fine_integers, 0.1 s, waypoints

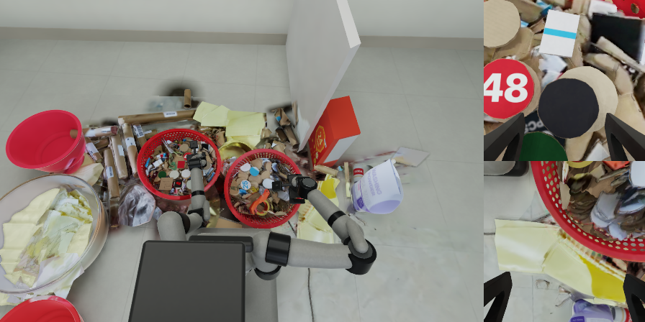R 295 -303 408, 1 0 -100, 100 1 1, 89. L 604 197 188, 60 11 -79, 17 -98 -1, 62. Camera -131 -49 1504, 48 -1 -88, 0 -100 2
29542,-30348,40767,22114,22251,131,8924,60377,19748,18812,-29049,-2498,-9927,6202

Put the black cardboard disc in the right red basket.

29493,-30285,40824,22060,22351,176,8924,61111,19269,18537,-29135,-2211,-10133,6204
